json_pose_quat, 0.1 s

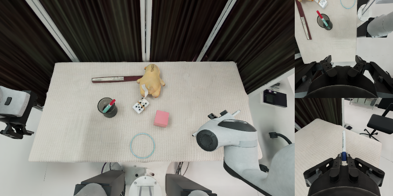R 384 -351 98, 36 -53 -77, -82 -57 1, 15. L 305 418 303, -4 0 -100, -100 -1 4, 85. Camera 207 16 848, 36 1 -93, 6 -100 2
{"right": {"position": [0.384, -0.351, 0.098], "rotation": [0.162, 0.832, -0.436, 0.301], "gripper": 0.015}, "left": {"position": [0.305, 0.418, 0.303], "rotation": [0.017, 0.709, -0.705, -0.014], "gripper": 0.085}}

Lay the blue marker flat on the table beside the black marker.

{"right": {"position": [0.355, -0.362, 0.063], "rotation": [0.148, 0.839, -0.441, 0.283], "gripper": 0.000}}
